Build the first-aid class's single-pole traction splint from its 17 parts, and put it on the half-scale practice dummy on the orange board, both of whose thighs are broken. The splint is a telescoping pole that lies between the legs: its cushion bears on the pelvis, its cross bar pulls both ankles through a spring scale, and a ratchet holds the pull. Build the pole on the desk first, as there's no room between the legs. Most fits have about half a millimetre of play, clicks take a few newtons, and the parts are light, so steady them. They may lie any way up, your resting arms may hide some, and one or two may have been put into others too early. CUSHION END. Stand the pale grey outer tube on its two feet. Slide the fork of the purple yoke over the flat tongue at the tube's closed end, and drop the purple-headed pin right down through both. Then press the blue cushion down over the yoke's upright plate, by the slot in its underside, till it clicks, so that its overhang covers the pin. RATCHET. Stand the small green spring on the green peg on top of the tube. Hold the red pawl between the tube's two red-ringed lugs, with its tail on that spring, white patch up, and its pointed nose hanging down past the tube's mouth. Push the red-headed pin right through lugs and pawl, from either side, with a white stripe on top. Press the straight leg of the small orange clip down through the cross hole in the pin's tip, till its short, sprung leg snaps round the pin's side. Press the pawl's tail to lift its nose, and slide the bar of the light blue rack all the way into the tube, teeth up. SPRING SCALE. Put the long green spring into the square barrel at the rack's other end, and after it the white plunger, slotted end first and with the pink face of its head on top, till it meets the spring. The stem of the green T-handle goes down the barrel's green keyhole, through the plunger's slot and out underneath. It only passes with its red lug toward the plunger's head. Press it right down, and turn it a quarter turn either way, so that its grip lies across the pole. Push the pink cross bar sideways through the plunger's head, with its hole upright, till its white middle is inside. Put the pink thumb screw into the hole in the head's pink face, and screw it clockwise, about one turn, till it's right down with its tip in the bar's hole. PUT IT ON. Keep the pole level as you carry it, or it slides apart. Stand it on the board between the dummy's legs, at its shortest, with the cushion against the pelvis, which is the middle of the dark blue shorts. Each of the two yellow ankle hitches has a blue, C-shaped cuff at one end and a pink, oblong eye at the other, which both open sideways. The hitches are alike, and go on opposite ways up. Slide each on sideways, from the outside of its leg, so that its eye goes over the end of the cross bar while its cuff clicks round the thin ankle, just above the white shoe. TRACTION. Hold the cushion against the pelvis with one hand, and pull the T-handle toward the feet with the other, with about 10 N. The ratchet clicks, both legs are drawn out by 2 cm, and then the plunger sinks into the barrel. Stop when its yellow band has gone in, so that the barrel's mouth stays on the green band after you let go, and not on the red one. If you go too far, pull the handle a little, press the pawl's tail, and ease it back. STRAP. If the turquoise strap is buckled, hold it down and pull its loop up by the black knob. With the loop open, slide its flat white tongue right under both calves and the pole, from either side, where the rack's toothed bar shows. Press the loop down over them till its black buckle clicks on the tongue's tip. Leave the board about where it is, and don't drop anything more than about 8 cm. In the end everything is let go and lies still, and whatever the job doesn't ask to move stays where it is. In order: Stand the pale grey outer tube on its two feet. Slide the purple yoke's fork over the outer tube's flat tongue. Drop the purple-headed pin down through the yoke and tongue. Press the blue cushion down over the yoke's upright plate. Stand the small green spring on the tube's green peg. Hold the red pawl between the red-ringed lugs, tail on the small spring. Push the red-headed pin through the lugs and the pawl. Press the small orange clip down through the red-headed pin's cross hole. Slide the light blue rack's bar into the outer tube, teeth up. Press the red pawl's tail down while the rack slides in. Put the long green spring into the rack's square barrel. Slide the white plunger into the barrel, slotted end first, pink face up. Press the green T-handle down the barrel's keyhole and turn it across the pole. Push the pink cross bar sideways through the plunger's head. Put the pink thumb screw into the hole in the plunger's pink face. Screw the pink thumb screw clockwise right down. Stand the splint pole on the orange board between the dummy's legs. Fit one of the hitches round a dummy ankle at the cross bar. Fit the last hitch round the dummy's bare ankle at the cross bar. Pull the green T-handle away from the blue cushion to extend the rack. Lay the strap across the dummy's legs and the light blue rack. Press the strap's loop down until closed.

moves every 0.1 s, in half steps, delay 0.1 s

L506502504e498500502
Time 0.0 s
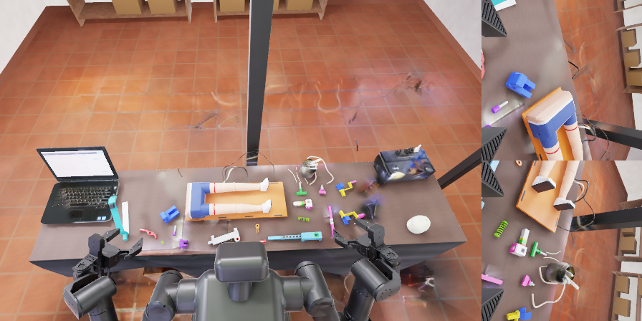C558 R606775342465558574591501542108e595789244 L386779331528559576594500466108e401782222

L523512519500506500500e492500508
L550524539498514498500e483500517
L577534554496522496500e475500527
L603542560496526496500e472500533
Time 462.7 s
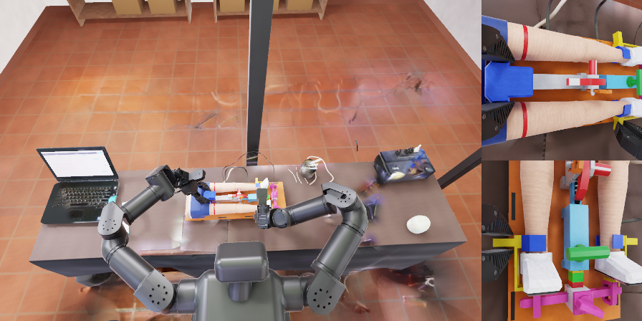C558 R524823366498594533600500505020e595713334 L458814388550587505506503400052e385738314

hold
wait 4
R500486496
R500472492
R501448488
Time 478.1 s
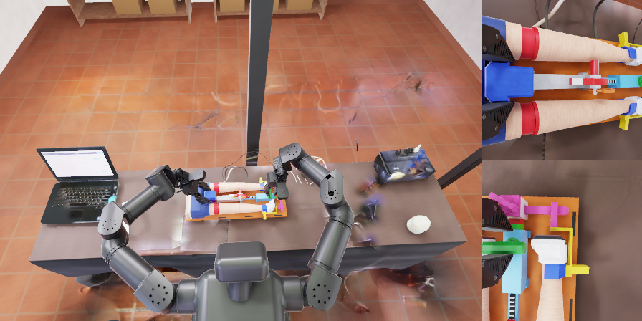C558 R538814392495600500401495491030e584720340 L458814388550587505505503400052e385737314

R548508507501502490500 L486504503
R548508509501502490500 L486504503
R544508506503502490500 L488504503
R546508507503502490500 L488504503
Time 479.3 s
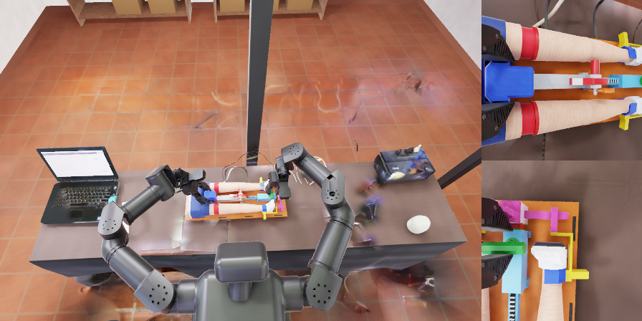C558 R540814392495600500401495491030e585720340 L458814388550587505505503400052e385737314

R544508506503502490500 L486504503
R544508506501502490500 L486504503
R544508506501504490500 L486504503
R542508506503504490500 L486504503
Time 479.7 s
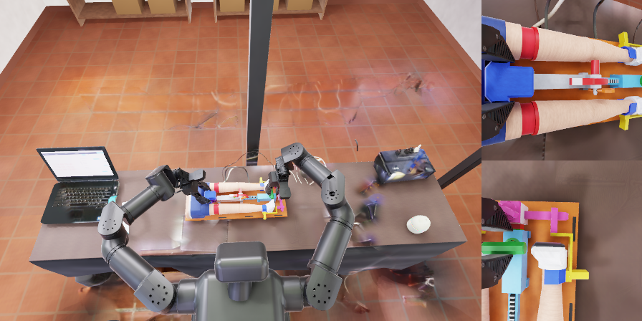C558 R541814392495600500401495491030e585720340 L458814388550587505505503400052e385737314

R542508506503502490500 L486504503
R542508506501502490500 L486504503
R542508506501502490500 L486504503
R542508506503502488500 L486504503
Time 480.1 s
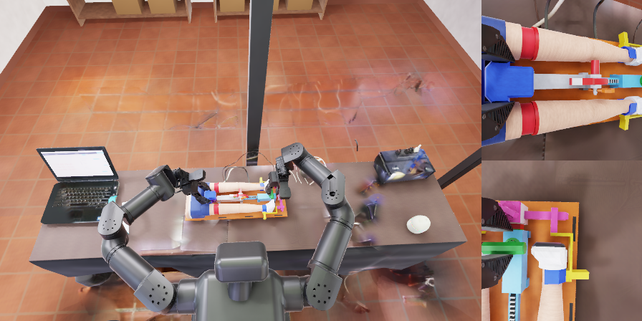C558 R541814392495600500401495491030e585720340 L458814388550587505505503400052e385737314

R542508506503502488500 L486504503
R542508506501502490500 L486504503
R542508506501502490500 L486504503
R542508506501504490500 L486504503
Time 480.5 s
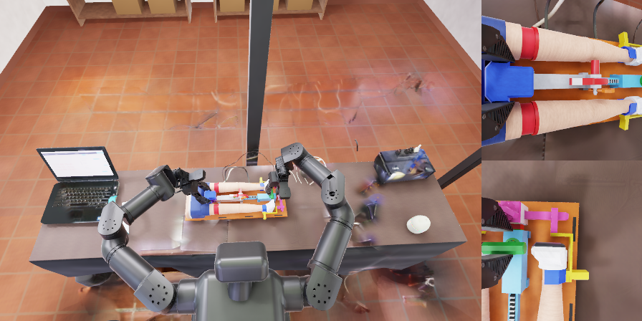C558 R541814392495600500401495491030e585720340 L458814388550587505505503400052e385737314

R542508506503504490500 L486504503
R542508506503502490500 L486504503
R542508506503502490500 L486504503
R542508506501502490500 L486504503
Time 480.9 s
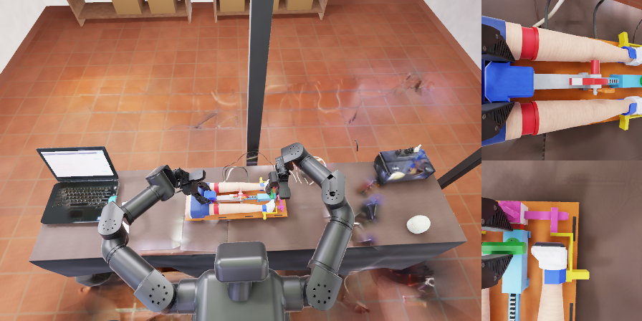C558 R541814392495600500401495491030e585720340 L458814388550587505505503400052e385737314

R542508506501502490500 L486504503
R542508506501502490500 L486504503
R542508506503502490500 L486504503
R542508506503502490500 L486504503
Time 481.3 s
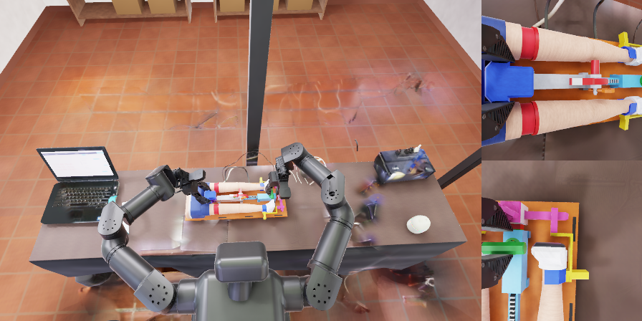C558 R541814392495600500401495491030e585720340 L458814388550587505505503400052e385737314

R542508506503502490500 L486504503
R542508506501504490500 L486504503
R542508506501504490500 L486504503
R542508506501502490500 L486504503
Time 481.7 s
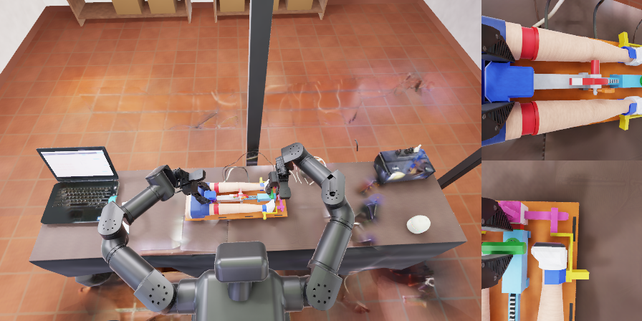C558 R541814392494600500401494491030e585720340 L458814388550587505505503400052e385737314

R542508506503502488500 L486504503
R542508506503502488500 L486504503
R542508506503502490500 L486504503
R542508506501502490500 L486504503
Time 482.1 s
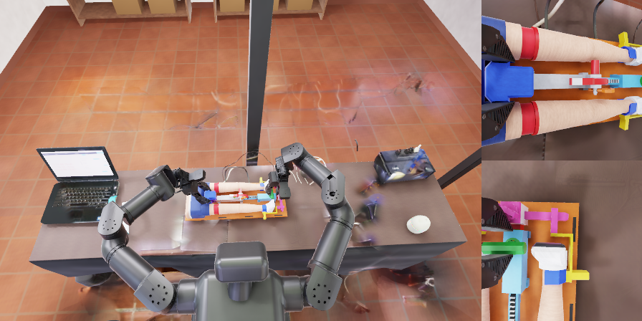C558 R541814392495600500401495491030e585720340 L458814388550587505505503400052e385737314

R542508506501502490500 L486504503
R540508506501502490500 L486504503
R540508506503504490500 L486504503
R540508506503504490500 L486504503
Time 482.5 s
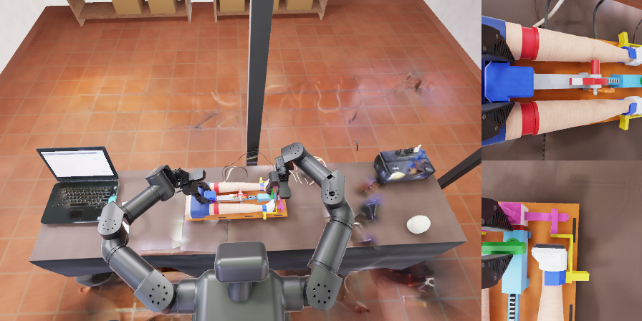C558 R541814392495600500401495491030e585720340 L458814388550587505505503400052e385737314

R540508504501502490500 L486504503
R540508504501502490500 L486504503
R540508504501502490500 L486504503
R538510504501502490500 L486504503
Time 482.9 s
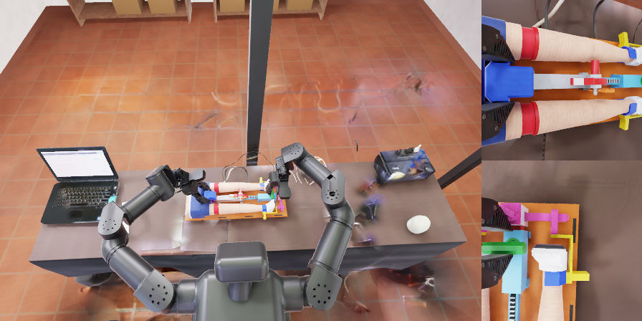C558 R541814392496600500401496491030e585720340 L458814388550587505505503400052e385737314

R538510504501502490500 L486504503
R532508504500502492500 L486504503
R526508503500502492500 L486504503
R522508503500502492500 L486504503
R520508503500502492500 L488504503
R518508503500502494500 L488504503
R516508501500502494500 L490504501
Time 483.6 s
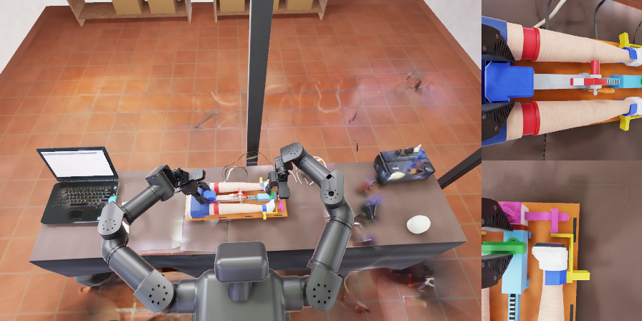C558 R541814392496600500400496491030e584720340 L458814388550587505505503400052e385737314

R514508501 L490504501
R512506501 L490504501
R510506499 L492504502
R510506499 L492504502
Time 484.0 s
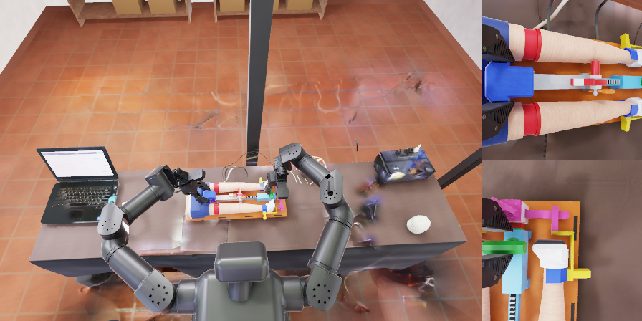C558 R539815393497600500400497492029e584720340 L457814388549587505506503400052e385737314

R512506499 L492504502
R512504499 L494504500
R510504499 L494504500
R510504499 L494504500
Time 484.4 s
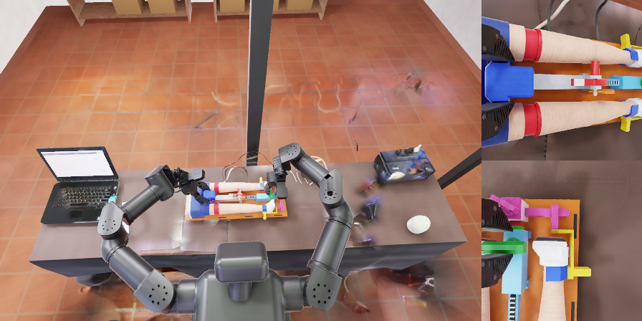C558 R539815393497600500400497492029e583720340 L457814388549587505506503400052e385737314

R508504498 L494504500
R508504498 L494504500
R506504498500500498500 L494504500
R504502498 L494504500
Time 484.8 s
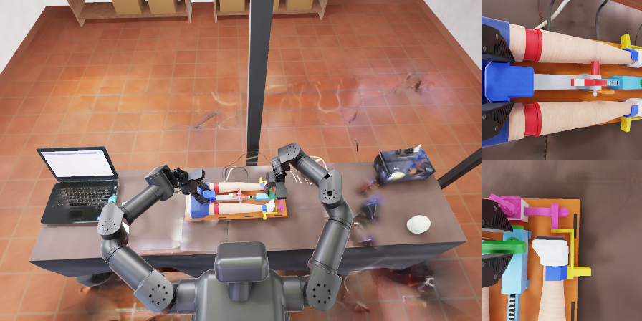C558 R539815392498600500400498492028e583720340 L457814388549587505506503400052e385737314

R504502498 L494504500
R504502500 L494504500
R502502500 L494504500
L494504500
L496504500
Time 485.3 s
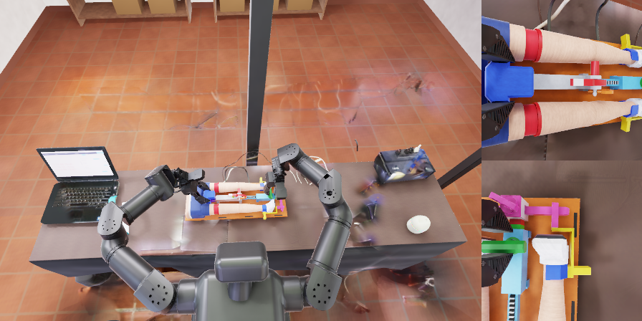C558 R538815393498600501400498492027e583720341 L457814388549587505506503400052e385737314

L494504500
L494504500
L494504500
L494504500
L494504500
L494504500
L494504500
R502500500500500500514 L494504500500500500514
L494504500500500500511
L498500500498498500508
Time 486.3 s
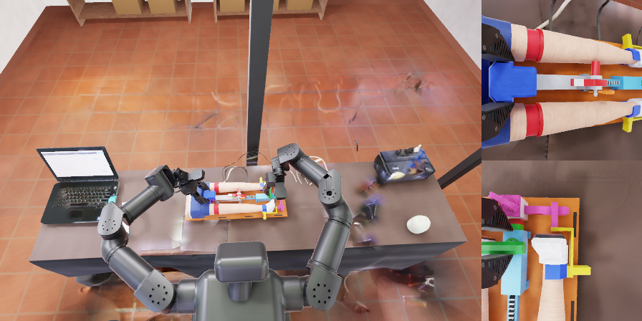C558 R539815392499600500400499492037e583720341 L456815388549587505506503400059e385738314

R498498500500500502493 L506494502
R496498500500500502491 L506494502
R496498500500500502492 L502496502
hold
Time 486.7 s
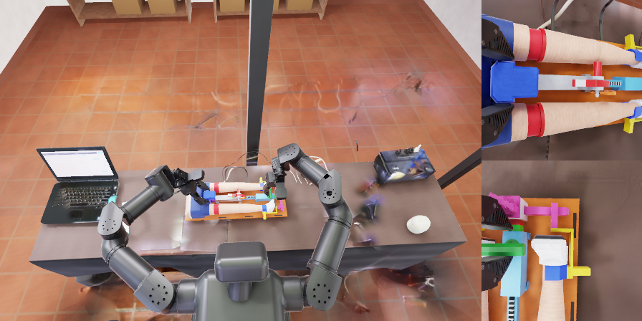C558 R539815392498600500400498492033e583720340 L456815388549587505507502400061e385738314

hold
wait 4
R502482500 L496488500
R502466500 L490476497
R502440502 L482462499
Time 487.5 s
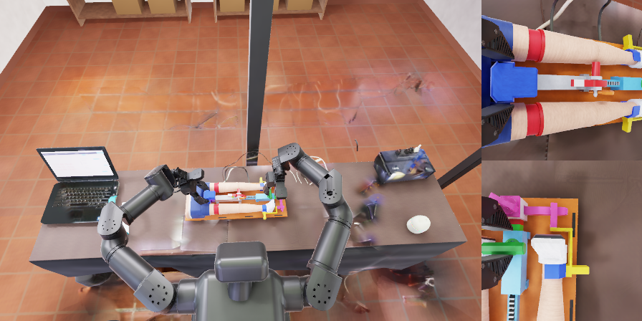C558 R538812392498600500400498492032e583719340 L455812388549587505507502400061e384737313

R502426502 L478456499
R494448502 L484468501
R494482502 L492482500
R496500498 L496492498
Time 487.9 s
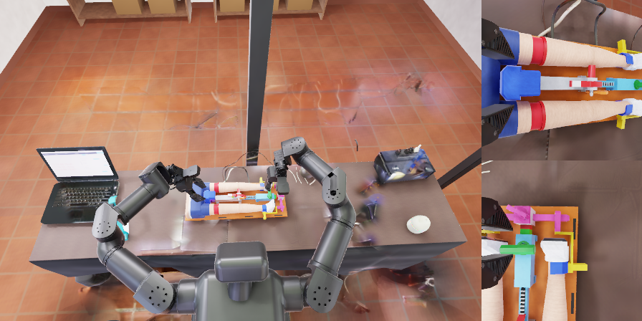C558 R539803393498600501400499492031e584714339 L453806388549587505507502400061e383734312

R494500498 L496492498
R494500498 L494492498
R496500498 L494492498
L496494500
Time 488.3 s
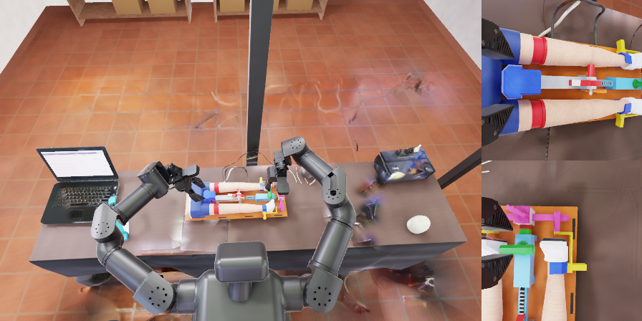C558 R539803392498600500400498492031e584714339 L452804388549587505507502400061e382734311

L496496500
L496496500
L496496500
L496496500
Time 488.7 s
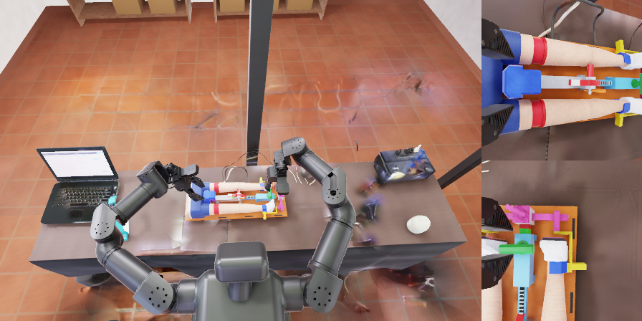C558 R539803392498600500400498492031e584714339 L451803388549587505506502400061e382733311

L496496500
L496496498
L496496498
L496496500
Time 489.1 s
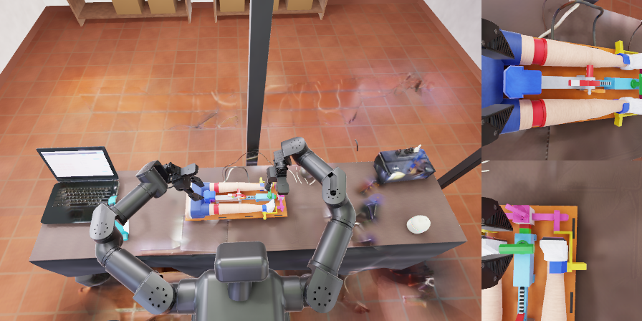C558 R539803392498600500400498492031e584714339 L451802388549587505507502400061e382733311

L496496500
L496496500
L496496500
L496496500
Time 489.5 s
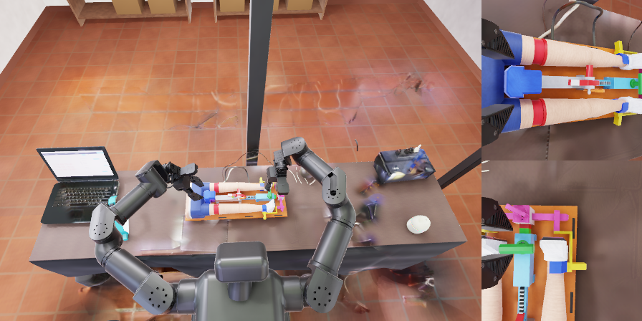C558 R539803392498600500400498492031e584714339 L451801388549587505507502400061e382733311

hold
hold
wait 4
R502490500500502500500 L488500493502506502500
R506480500500506502500 L479500489504510504500
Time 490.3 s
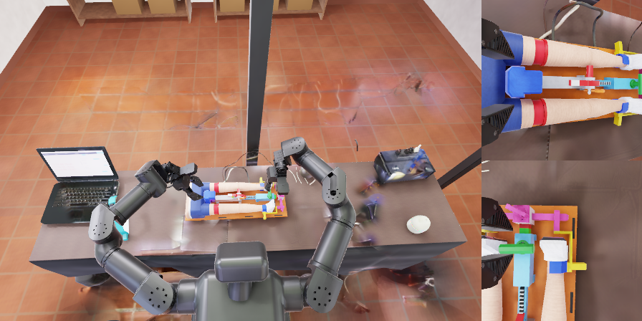C558 R539802392498600500400498492031e585714339 L449801387548587505505503400061e381732310

R510474503500506502500 L475502487502512504500
R514474503500506502500 L475502485502512504500
R514474503500506502500 L473502488504512504500
R514472503500508502500 L473502486504512504500
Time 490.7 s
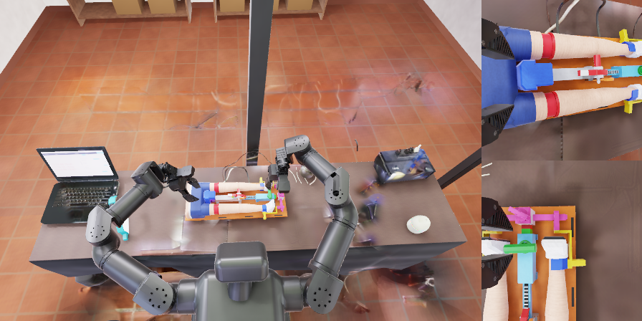C558 R540797392496600500400496496031e586712338 L444801384546589503496505400061e380732308

R510482501 L484502491502506502500
R512492501500506502500 L482502491500506502500
R516498501500510504500 L479502487502512502500
R520496501500512504500 L471502488502512504500
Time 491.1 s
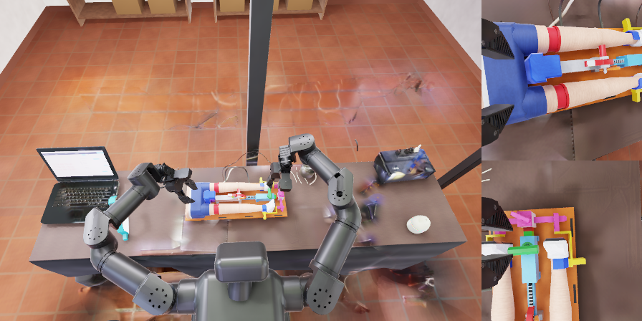C558 R542794392494600500400494501031e589711336 L440801382544590501489506401061e378732306

R520496501498512504500 L471502488502510504500
R520496501498512504500 L475500489504510504500
R520498503500514504500 L473502486504510504500
R514498501500508502500 L482502491502508502500
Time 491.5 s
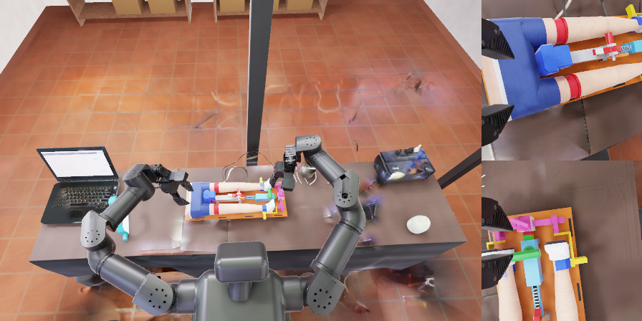C558 R545794393491600500401491510031e592711335 L434801380541591500481508402061e377732304

R512496499498508502500 L483502489500508502500
R514496501498510504500 L477502489502510504500
R520496501500512504500 L473502488504510504500
R520498501500512504500 L473502486502512502500
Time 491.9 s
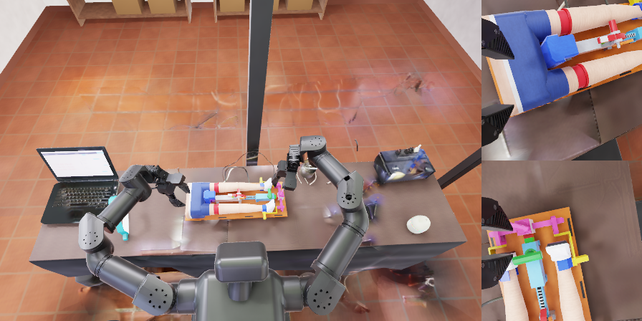C558 R547793393489599500402489517031e595711333 L430801377539592498474509404061e376732302

R518496501500512504500 L473502486502512504500
R518496501498512504500 L471502488502510504500
R512496499498508504500 L482502491502506502500
R514498501500508502500 L480502491502506502500
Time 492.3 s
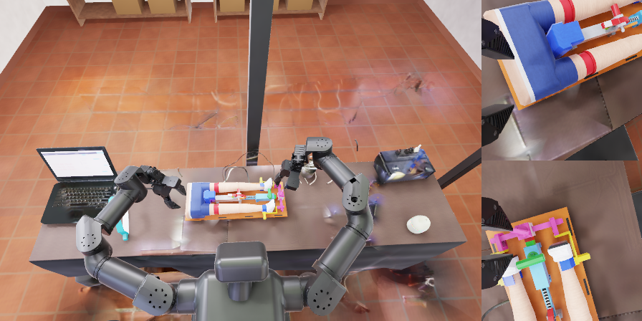C558 R549792393486599499404486523031e599711331 L425801375537593497467510406061e375732300

R518498501500510504500 L479502487502510504500
R518496501500512504500 L473502486502512504500
R518496501498514504500 L473500488504512504500
R516496501498512504500 L471502488504512504500
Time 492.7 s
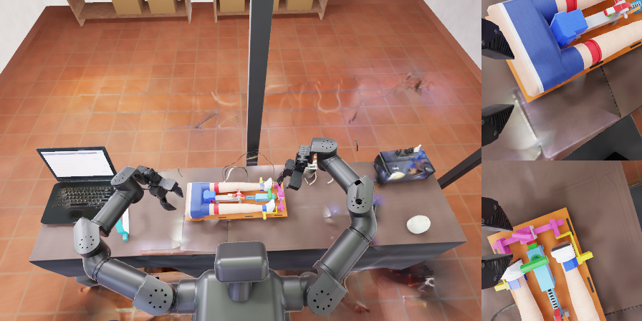C558 R552791393483599500406484531031e602711329 L421801372534594496459511409061e374732299

R520498501500512504500 L473502486502512504500
R514498499500508502500 L480502491500506502500
R512498499500508504500 L482502491502506502500
R514496501498510504500 L477502489504510504500
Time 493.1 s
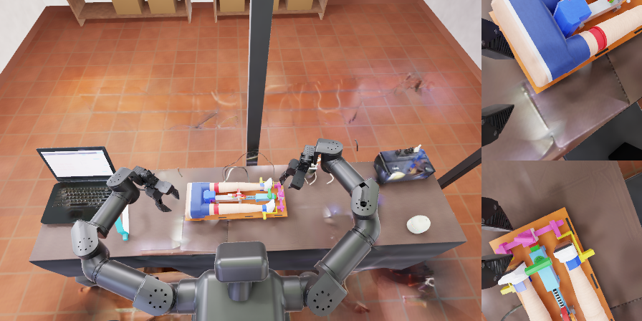C558 R554791393481598501409482537031e605711326 L416801370531595495453511412061e373732297

R520496501498512504500 L473500486502512504500
R520496503500512504500 L473500486502512504500
R520498501500512504500 L471502488504510504500
R518498499498512506500 L471502486502510502500
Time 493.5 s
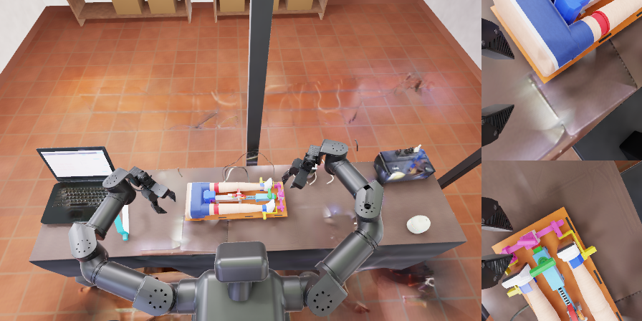C558 R557790394478598502413480545031e607711324 L411801367528596495445511417061e373733296

R512498499498508504500 L482502491500506502500
R514498501500508502500 L482502491502506502500
R514496501500510502500 L477502487502510504500
R518496501500512504500 L473502486502512504500
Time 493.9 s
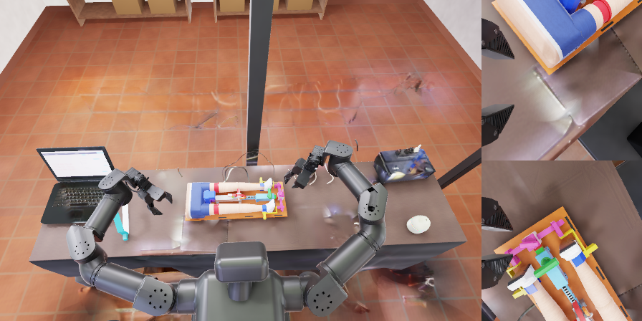C558 R559790394476597503416478550031e609712322 L407801365526597494440511421061e372733294

R518496499498512504500 L473502488504512504500
R518496499498512506500 L471502486504512504500
R518496501500512504500 L473500486502512504500
R514500501500508502500 L482500491502506502500
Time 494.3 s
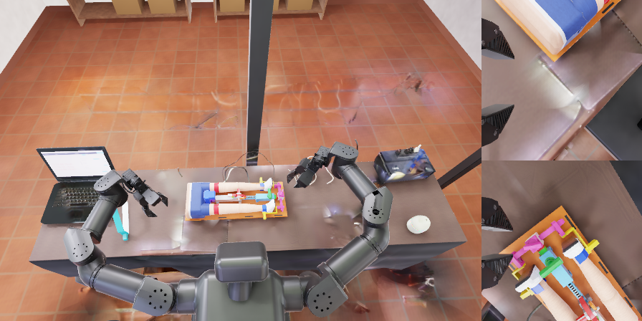C558 R562789394473596504422476557031e612712320 L401802362522597494433511427061e371733293

R510498501500508504500 L482500491502506502500
R514498501498510504500 L477500489502510502500
R518496499498512504500 L473500488502512504500
R518496499500512504500 L471500488504510504500
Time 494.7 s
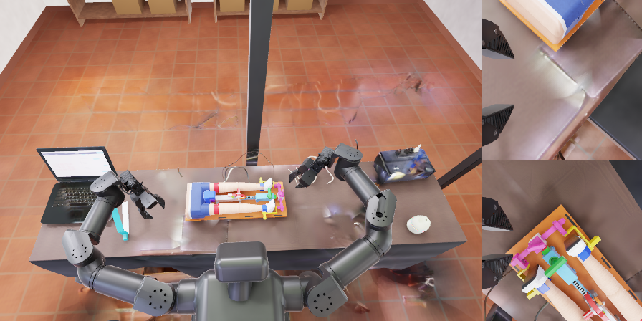C558 R564788394471596505426474562031e614713317 L397802360520598494428510431061e371733292

R518496499500512504500 L473500488504512504500
R518496501498512506500 L473500488504512504500e498488496
R512498501498508504500 L482500493502506502500e498488498
R510502501 L480500491502506502500
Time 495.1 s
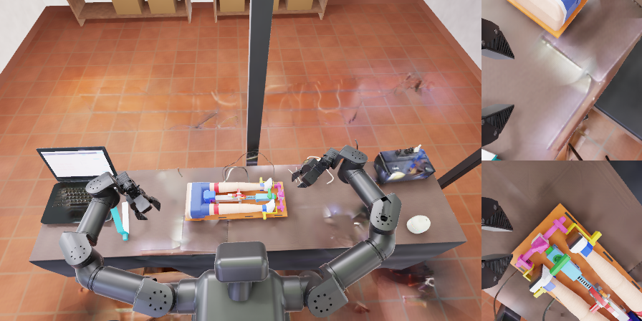C558 R567787394468595506432473568031e616714315 L392802358516599495423509437061e370732291

R504502498 L477500489502510502500
R504500498 L473502486502512504500
R504500500 L473502486502512504500
L473500486502510504500
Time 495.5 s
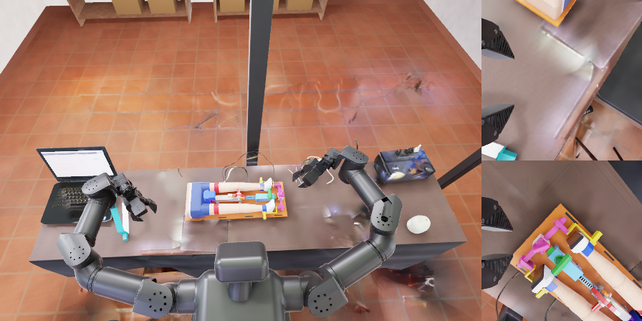C558 R567787394468595506432473568031e616714315 L387802355514599495418509444061e370731290

L471500486504510504500
L482500491502508502500
L484500493502506502500
L478500491504510504500
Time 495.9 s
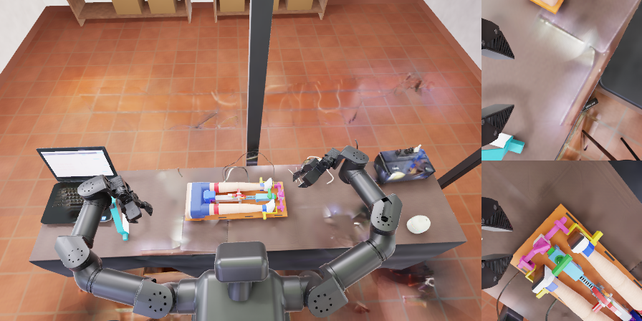C558 R567787394468595506432473568031e617714315 L383802353511599496414507449061e370731288

L473500486504512502500
L475498489504512502500
L475500489502510504500
L477498489502510502500
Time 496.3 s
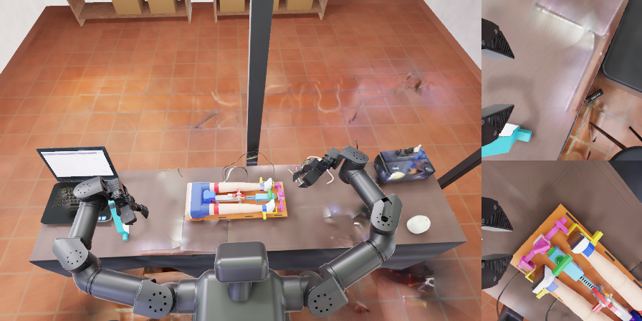C558 R567787394468595506432473568031e617714315 L377802350507600497410505457061e369731287

L482500493502506502500
L480500493502506502500
L481502489504510502500e498490496
L475502487504510502500e498490494
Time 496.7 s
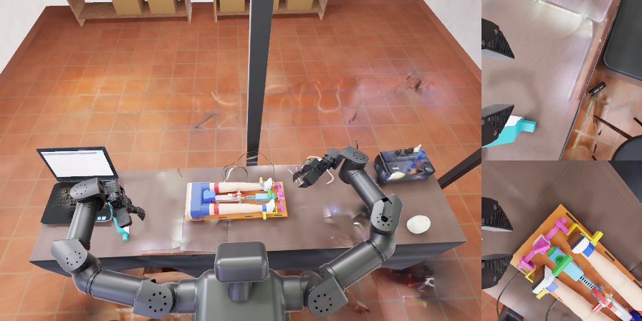C558 R567787394468595506432473568031e617714315 L373802349505600499407504463061e369731287

L473502484502510502500
L473504486502508502500
L475502489502508502500
L477502487502510502500
